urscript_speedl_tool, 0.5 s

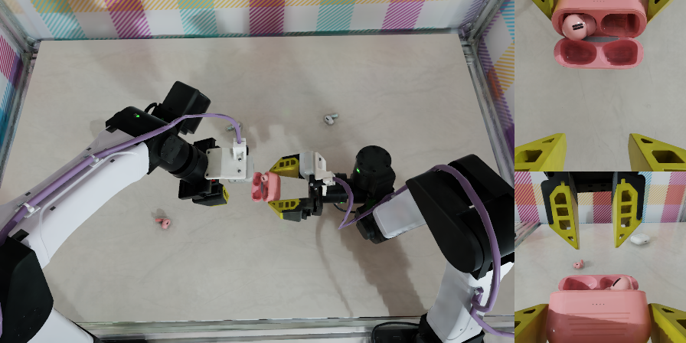R 28 705 295, -100 7 4, 4 -1 100, 60. L -67 690 297, 47 88 3, -2 4 -100, 39. Camera 812, -1 91 42, 100 1 0

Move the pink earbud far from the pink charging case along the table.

speedl(in_tool([0.002, -0.002, 0.002, 0.02, 0.01, -0.02]), a=5) # right
rq_move(201) # right
speedl(in_tool([-0.119, 0.034, 0.022, 0.01, -0.39, -0.11]), a=5) # left
rq_move(145) # left
